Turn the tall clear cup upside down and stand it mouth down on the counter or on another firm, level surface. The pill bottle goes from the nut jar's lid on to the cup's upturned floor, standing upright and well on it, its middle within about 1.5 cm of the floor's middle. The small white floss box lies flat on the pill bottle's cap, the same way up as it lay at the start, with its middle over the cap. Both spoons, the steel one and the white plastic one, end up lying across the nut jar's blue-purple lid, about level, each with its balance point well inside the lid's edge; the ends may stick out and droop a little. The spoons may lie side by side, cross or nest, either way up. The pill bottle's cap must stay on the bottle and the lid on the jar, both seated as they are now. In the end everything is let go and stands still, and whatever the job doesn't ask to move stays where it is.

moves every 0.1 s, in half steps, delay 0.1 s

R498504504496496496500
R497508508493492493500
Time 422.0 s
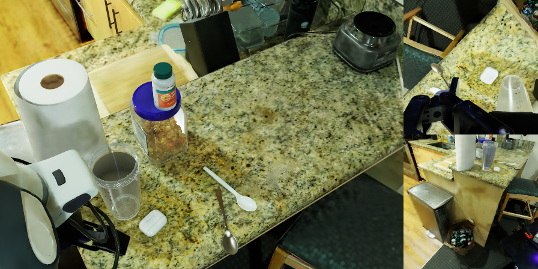C552 R464652314525595521405519526088e496588192

R495512512488484484500
R495514515483478475500
R492512518478472469500
R489510521472468466500
R490510525471464464500
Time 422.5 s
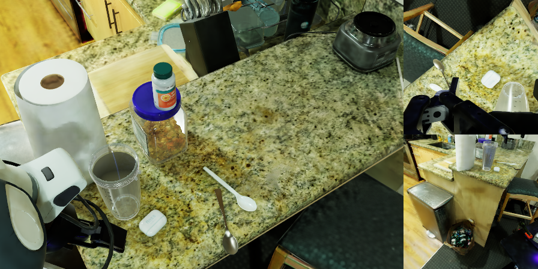C552 R463656315535592517406533512088e495587199

R490510528469464463500
R490510528469464463500
R490510528469464463500
R490510528469466463500
R490510528469466463500
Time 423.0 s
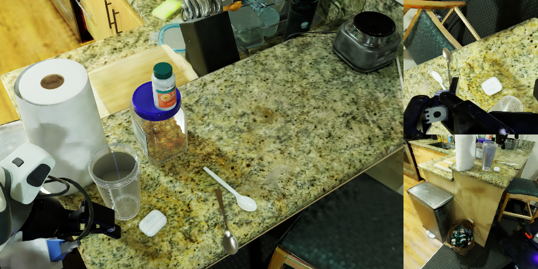C552 R462660319552584512417554485088e493588213

R492512526469466463500
R492514526468466464500
R492514526468466464500
R491514529469466463500
R490514528469466463500
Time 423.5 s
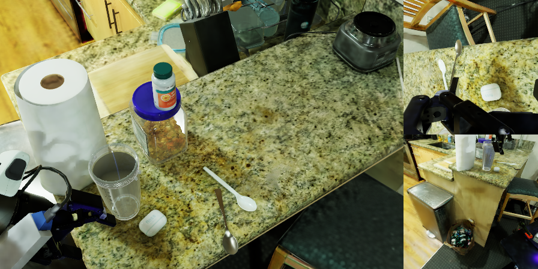C552 R462665323568573512437566458088e490590226

R490514528469466463500
R487516528469466463500
R487516528469466463500
R486516529471466462500
R486516529471468462500
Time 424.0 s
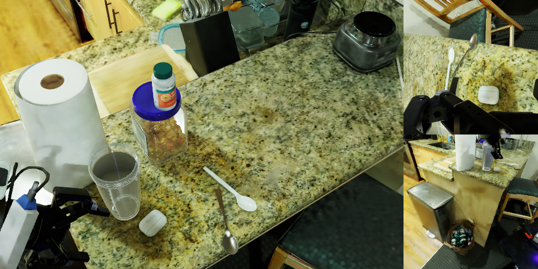C552 R461670327580558518465568435088e486595237

R483518529471468462500
R483518529471468462500
R481518530471468462500
R481518530471468462500
R481520530471468462500
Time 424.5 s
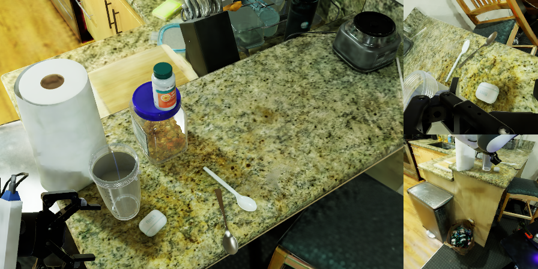C552 R458676332586542527496560420088e482600245

R481522530471468462500
R483524532472466460500
R484526530472466460500
R484528530474466459500
R484528533474466459500
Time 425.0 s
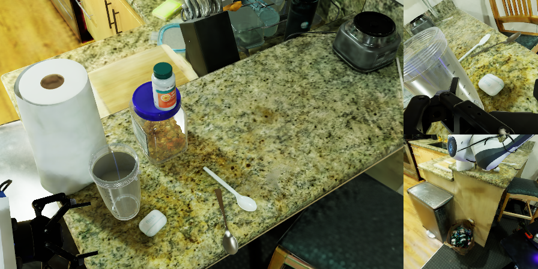C552 R454683337587529541526543413088e478605250

R482530537474466459500
R480534540474466459500
R478538544474466462500
R477540543476468465500
R480532537482474474500
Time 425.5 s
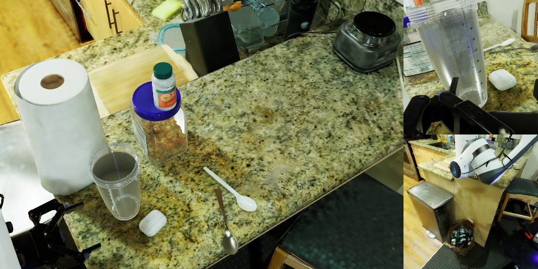C552 R451690344582516555552519417088e475609255

R483528535484480479500
R483520532487484482500
R484516530489486485500
R484514528492486488500
R486512526493488490500
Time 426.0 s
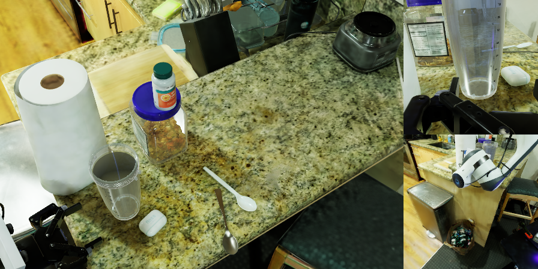C552 R449695348578512561561507421088e473612258

R486512523492490491500
R488512522492490491500
R488512522493490493500
R489506521495492494500
R491502517497494494500
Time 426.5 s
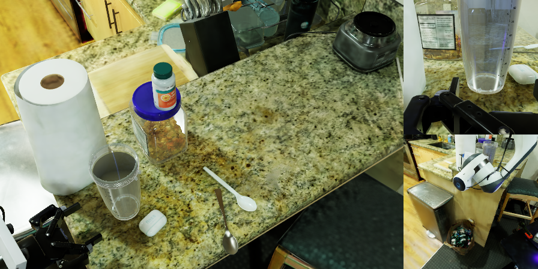C552 R447698350576511564564501424088e473614259

R494500514497494497500
R492498512
R494498511
R494496511
R497496508
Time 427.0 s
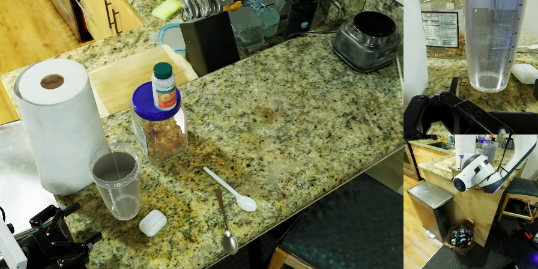C552 R447699351575511565566500425088e473614259

R497494506
R498494504
R499492501
R499492501
R500494500
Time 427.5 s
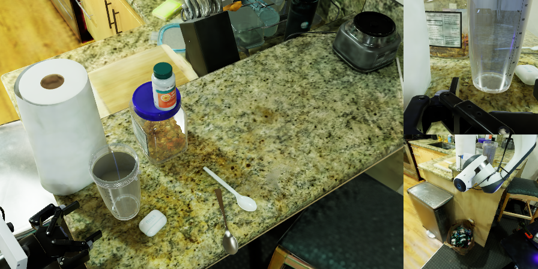C552 R446698352574511566567499425088e472614259

hold
hold
R501504499
R503504497
R501504499
R500504497
R500504497
R500504497
R500504497
R503504497
R503504497
R503504497
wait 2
R526500514
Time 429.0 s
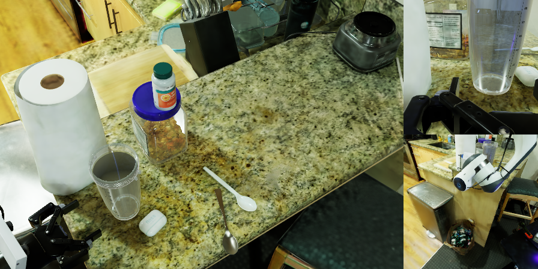C552 R447698352574511566567499425088e473614259

R552500531
R569498543
R559494538
R550490538
R541488533
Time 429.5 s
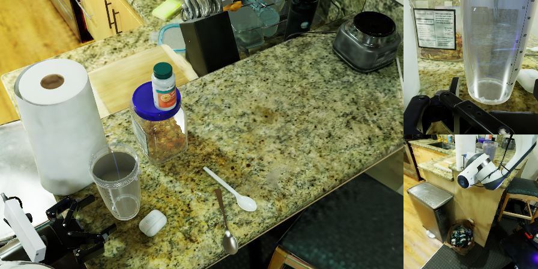C552 R456700357576512564564499424088e475613260

R534488531504494499500
R530490530504494499500
R526490525
R522492521
R517492519
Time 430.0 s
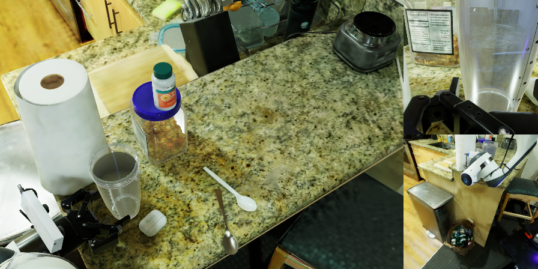C552 R461700362576511564565499424088e477613261

R516490518
R516490518
R516490518
R513490515
R508490512
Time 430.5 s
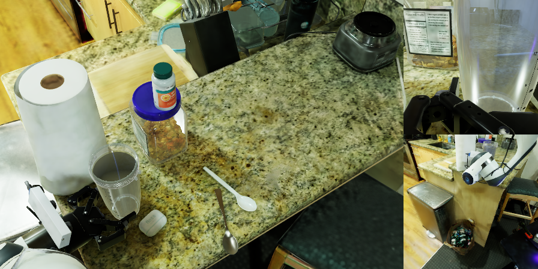C552 R464700364576511564565499424088e478613261

R505490509
R503490506
R503490506
R503490506
R504490504
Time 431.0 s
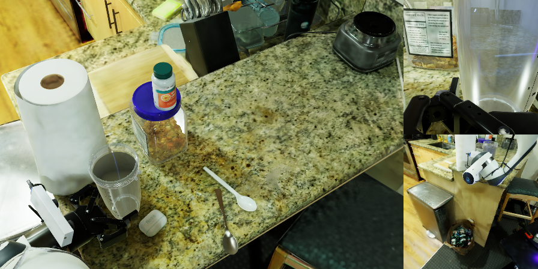C552 R464700365575510565566499424088e479613261

R501492501
R500496500
hold
R497500497
R497502497
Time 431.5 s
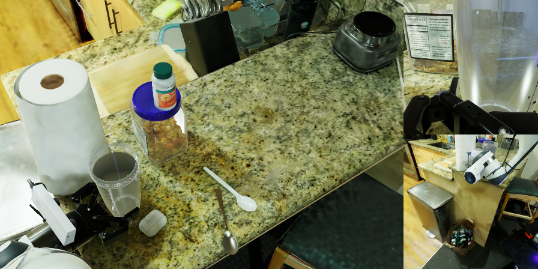C552 R465699365574510566567500425088e480612261

hold
hold
hold
hold
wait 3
R500500500500502500460
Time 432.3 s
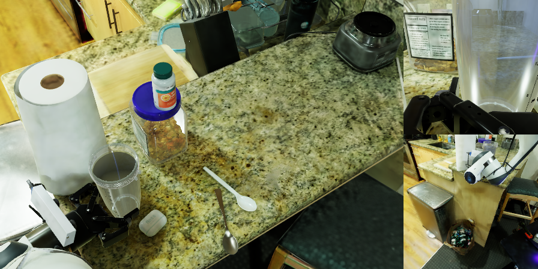C552 R465699365574510566567500425088e480612261

R500500500500502500460
R500500500500502500460
R500500500500502500460
R500488500500502500460
R500478500500502500460
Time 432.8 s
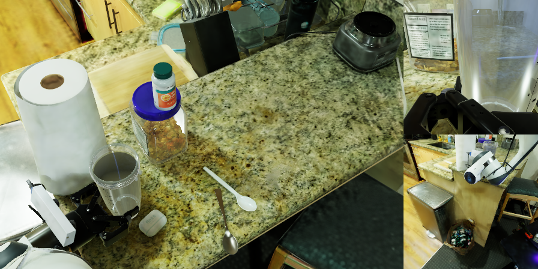C552 R465699365574510566567500425079e480611260

R500452500504498502490
R500426500511492503490
R497396497520486504490
R496376493527478506490
R497368484531474507490
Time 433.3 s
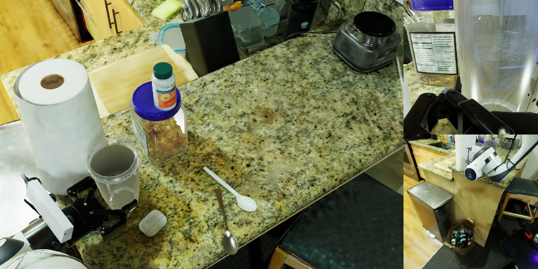C552 R464688366572506570569508428079e482607255

R496364477534472507490
R496376469531472507490
R495390467528474504490
R497426473540480529490
R501456480551486554490
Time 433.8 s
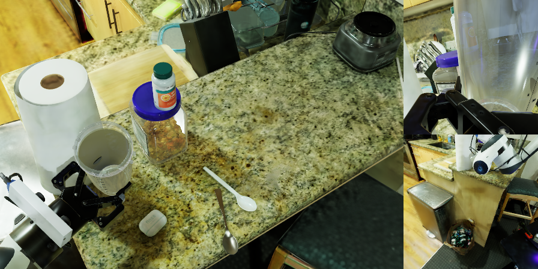C552 R462667363561495579577527442079e485598244

R502480490567488583490
R501492499576488599490
R501494501584488611490
R501492501586488616490
R500492503587488618490
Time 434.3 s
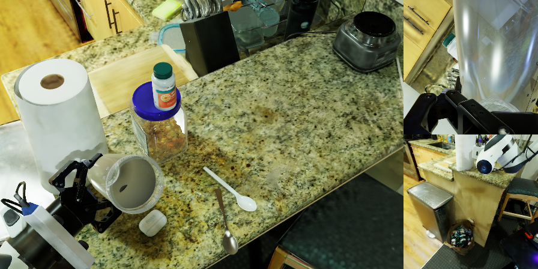C552 R462666361560494580543587475079e486596240

R499492501587488618490
R499492501586488619490
R499492501586488619490
R500492503587488621490
R501492501587490621490
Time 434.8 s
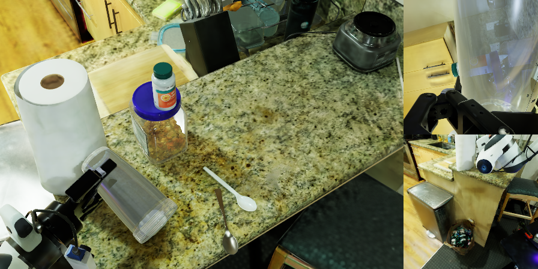C552 R462666362559493580469590530079e487596240

R501490501587490621490
R500490500586488619490
R500490500578490610490
R500490500573490601490
R499496511550490568490
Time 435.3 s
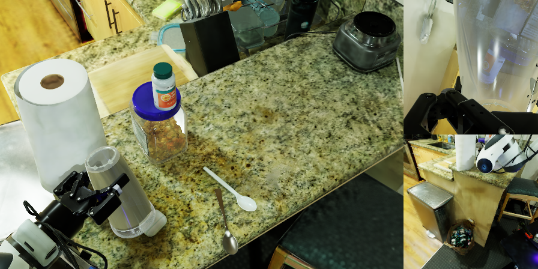C552 R462666362559493580422520559079e487596240

R497502521528492537490
R496506528515492514490
R496510531507492505490
R494514532504494499490
R494514532501494499490
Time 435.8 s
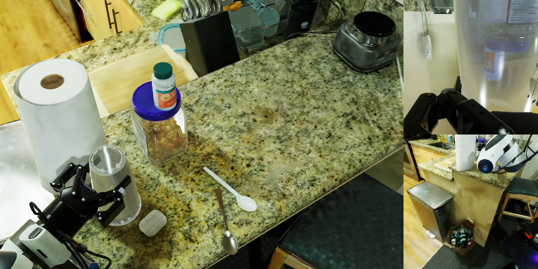C552 R462667364557492582418500557079e487596242

R494510532
R493508534503496497490
R493506534
R494504529
R496502525
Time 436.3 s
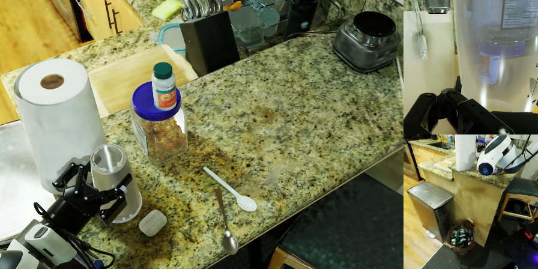C552 R461669367555490583417499555079e487598244

R495498521
R495494518
R496494517
R496494517
R496496514
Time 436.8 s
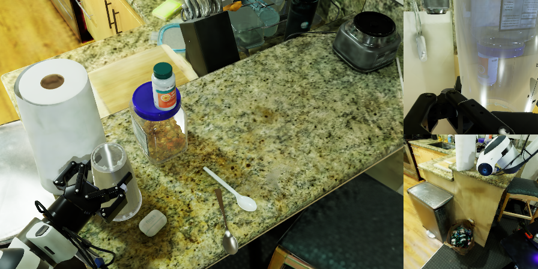C552 R461669368555490583417499555079e487598245

R495498510
R494500505
R494500500
R496498498
hold
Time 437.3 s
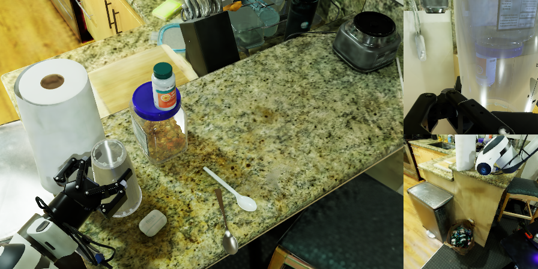C552 R461669370555490583417499555079e487599246

hold
R503498497
R503498497
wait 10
R501504499
R500510500
R500514500
R500520500
R500524500
R500528500
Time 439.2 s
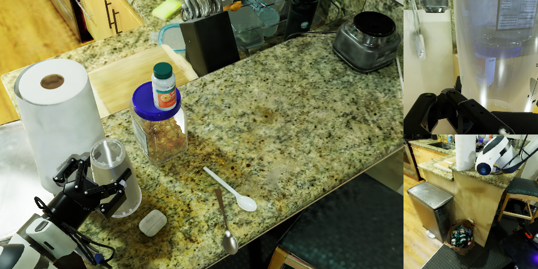C552 R461670370555490583417500555079e487599247

R500528500
R500526500
R500526500
R499524501
R499524501
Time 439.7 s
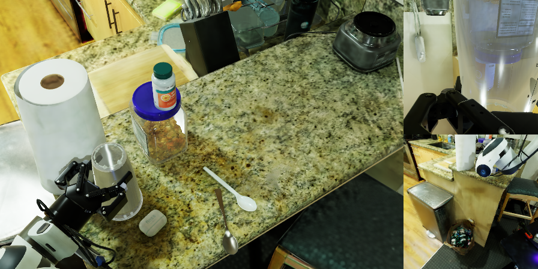C552 R461673369555491583417501555079e487600248

R499520501
R499516501
R497514503
R497514503
R497514503
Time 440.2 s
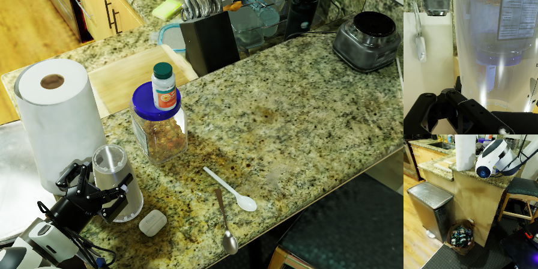C552 R461674369555490583417501556079e486600248

R500500500500500500490
hold
hold
hold
R500500500500500500514
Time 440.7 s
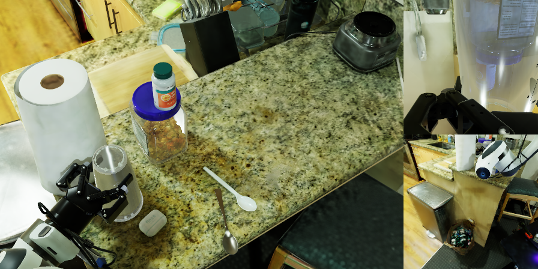C552 R461674369555489583417500556079e486601249

R500500500500500500510
R500500500500500500510
hold
R493480490
R487462479
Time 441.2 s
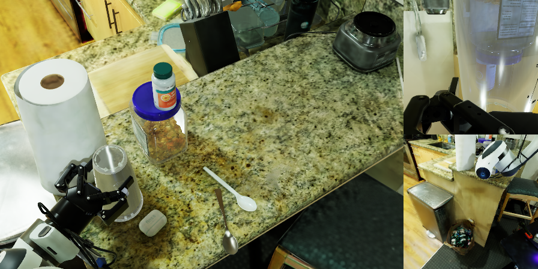C552 R461674369555489583417500556088e486600248

R478432466496500501500
R474406453494500503500
R485388462480496510500
R498380477465492518500
R521380500455490522500
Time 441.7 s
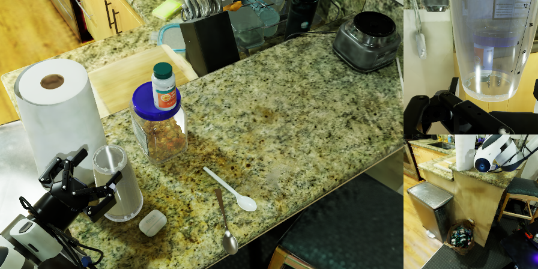C552 R456661366555496583417499555088e488595239

R537380518452488524500
R549392537451488526500
R551408551451488526500
R551430562452488524500
R546446569453486523500
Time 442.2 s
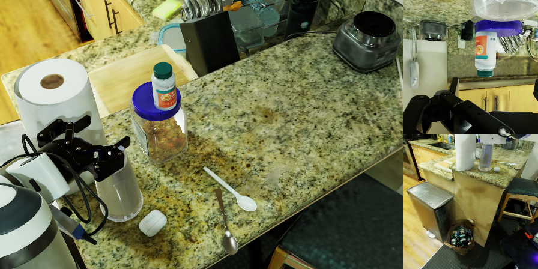C552 R465641371549531582414501551088e494589223

R531468558465488518500
R529478562467488517500
R524490562468488518500
R522494563468490518500
R517496555477492513500
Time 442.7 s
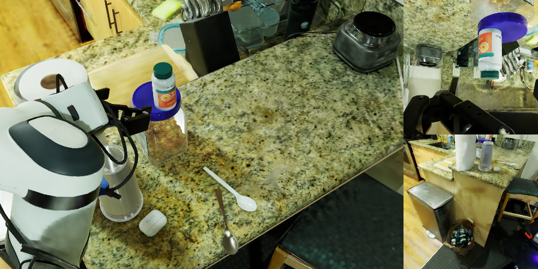C552 R472635380540553574412501547088e497589225

R514500552481492512500
R509504546482492510500
R508506541484492509500
R511502539485494508500
R510502534487494506500
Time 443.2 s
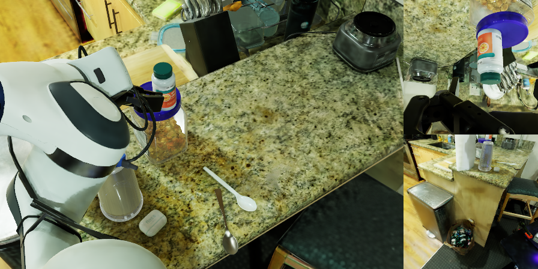C552 R475635386534563570410501544088e498590231

R510502532487496506500
R511504527487496506500
R511504525487498506500
R513504521488498505500
R511502515491500502500
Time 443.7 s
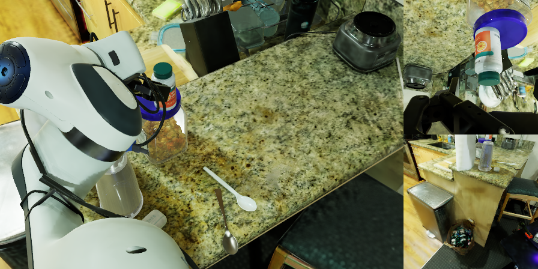C552 R477635390530568567409499541088e499592235

R507502510493500501500
R504502504493500501500
R503502503493500501500
hold
R504502502
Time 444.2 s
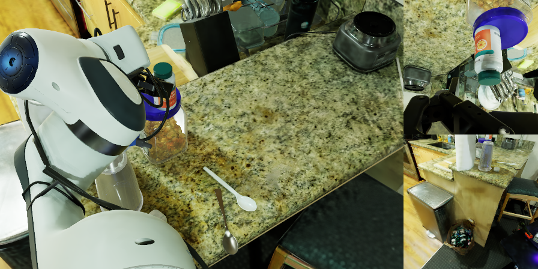C552 R477635391530569566409500541088e499592237

hold
hold
hold
hold
hold
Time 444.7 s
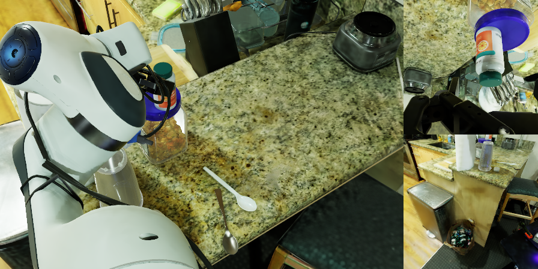C552 R478636392530570565409500541088e499593238

hold
hold
R506520519
R515540540
R521556559
R519552563
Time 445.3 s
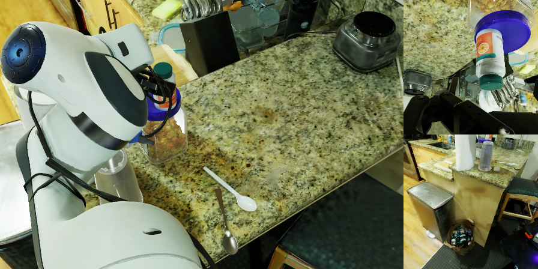C552 R479640394530572563409501542088e499594241

R518546565506498500500
R514536560507498499500
R513528553510498499500
R510520544510498499500
R508516539510500499500
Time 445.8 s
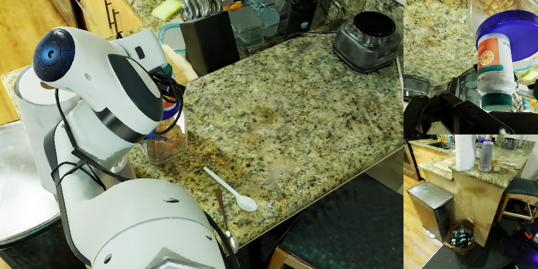C552 R483649402530572562409502541088e501598249

R505512533508500500500
R504508531508500500500
R503508530508500500500
R504508529510500499500
R504508529510498499500
